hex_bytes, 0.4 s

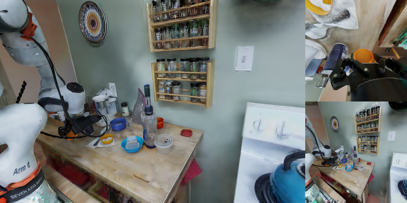R -494 436 747, -44 84 31, -55 3 -84, 78. Camera 519, -3 35 94, 100 9 0

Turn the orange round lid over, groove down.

87D80D8F58386F6890918
